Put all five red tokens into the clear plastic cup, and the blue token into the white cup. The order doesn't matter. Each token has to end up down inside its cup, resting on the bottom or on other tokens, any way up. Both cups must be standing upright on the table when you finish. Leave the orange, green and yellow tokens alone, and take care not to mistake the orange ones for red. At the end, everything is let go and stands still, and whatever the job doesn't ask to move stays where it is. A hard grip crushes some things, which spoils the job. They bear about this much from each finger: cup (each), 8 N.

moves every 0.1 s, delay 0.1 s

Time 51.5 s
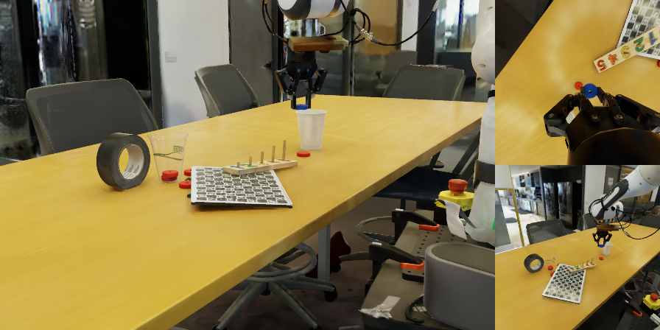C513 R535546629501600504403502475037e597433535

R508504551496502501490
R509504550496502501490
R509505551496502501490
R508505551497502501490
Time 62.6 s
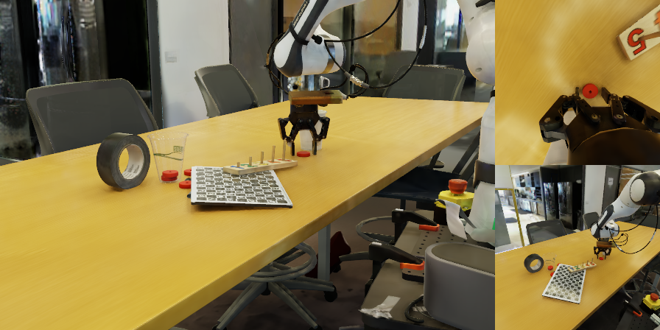C513 R538580641500600501401500486058e583448552

hold
hold
hold
R501500501500500499460
R500500501500500499460
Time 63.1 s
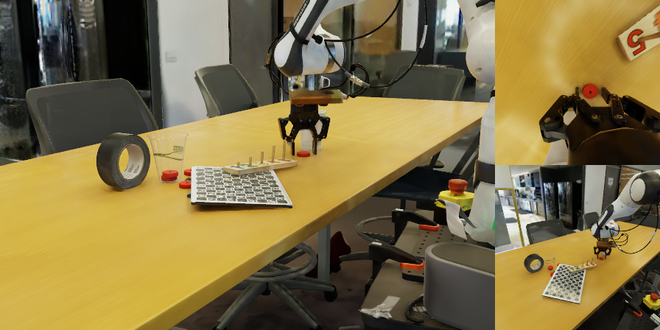C513 R538580640500600501401500486057e583448552

R500500501500500499460
R500500501500500499460
R501500501500500499463
R500500501500500499463
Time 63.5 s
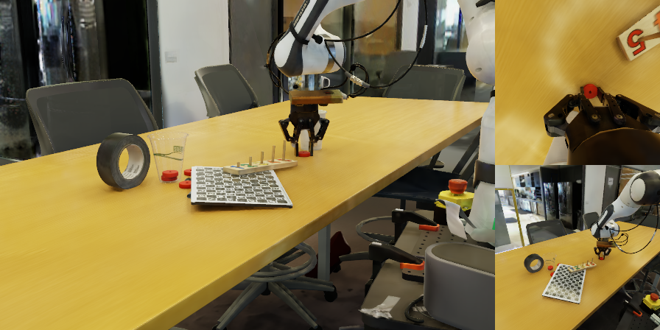C513 R538580640500600501401500486037e583448552

R500500500500500500463
R500500500
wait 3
R500484500
R500467500
R499446499
R498431498
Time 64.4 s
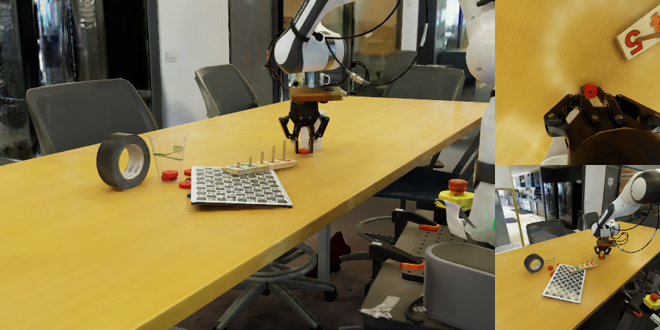C513 R538576641500600501401500486037e585446551

R490427491
R483429485
R474445478
R469460475
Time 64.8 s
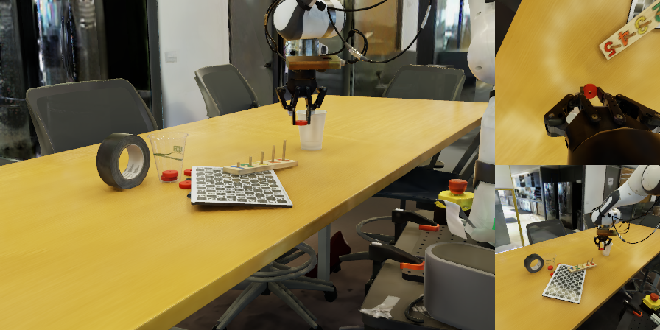C513 R535556639499600501401500486037e590440544

R477479482
R475489482499499498490
R473494482
R467496478499498499490
